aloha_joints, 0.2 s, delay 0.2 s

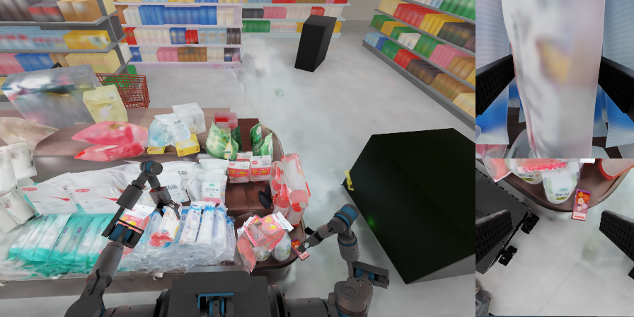R joints 142 -48 -94 -116 72 141 2, 337 -405 447, 21 6 -98, 59 -80 7, 93. L joints -152 -80 129 -56 -61 115 153, 506 300 424, -29 -21 -93, 8 97 -25, 79. Camera -91 -35 1520, 70 -3 -72, -4 -100 1
[-2.659, -1.398, 2.255, -0.984, -1.062, 2.002, 2.672, 0.84, 2.483, -0.832, -1.640, -2.029, 1.248, 2.453, 0.027, 0.99]

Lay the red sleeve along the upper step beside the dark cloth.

[-2.702, -1.403, 2.243, -0.994, -1.084, 2.049, 2.642, 0.40, 2.483, -0.832, -1.640, -2.029, 1.248, 2.453, 0.027, 0.99]
